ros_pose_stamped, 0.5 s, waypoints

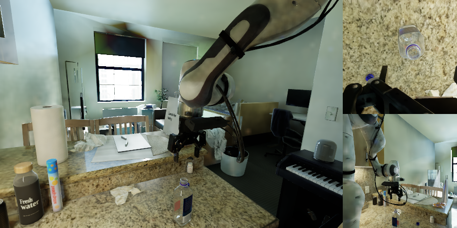R 454 132 258, 2 0 -100, -2 100 0, 89. Camera -15 469 541, 85 -48 -19, -49 -87 3
pose: {position: {x: 0.4536, y: 0.1321, z: 0.2583}, orientation: {x: -0.011, y: 1.000, z: 0.002, w: 0.012}}
gripper: {position: 0.0886}

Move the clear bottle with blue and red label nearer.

pose: {position: {x: 0.4420, y: 0.1307, z: 0.2555}, orientation: {x: -0.016, y: 1.000, z: 0.004, w: -0.002}}
gripper: {position: 0.0881}
